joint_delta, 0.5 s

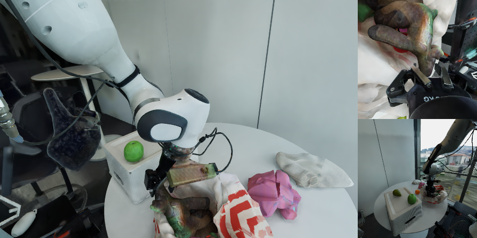R joints -14 14 4 -137 17 133 -97, 418 -26 144, -25 27 -93, -92 24 32, 64. Camera 196 -383 596, 61 67 -43, 71 -70 -8

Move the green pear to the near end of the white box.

R507409495501480420559499
